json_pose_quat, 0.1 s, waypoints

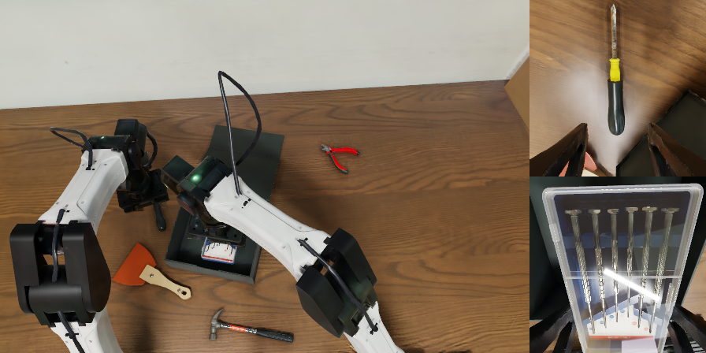R 288 60 123, -5 1 -100, -24 -97 0, 69. L 401 230 70, 2 -2 -100, 26 -96 3, 47. Camera 42 -17 870, 46 -3 -89, -7 -100 0
{"right": {"position": [0.288, 0.060, 0.123], "rotation": [0.004, -0.992, 0.121, 0.024], "gripper": 0.069}, "left": {"position": [0.401, 0.230, 0.070], "rotation": [0.012, 0.991, 0.133, 0.011], "gripper": 0.047}}

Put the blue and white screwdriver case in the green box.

{"right": {"position": [0.295, 0.059, 0.123], "rotation": [-0.006, -0.990, 0.138, 0.007], "gripper": 0.059}, "left": {"position": [0.398, 0.230, 0.063], "rotation": [-0.002, 0.990, 0.141, -0.004], "gripper": 0.046}}
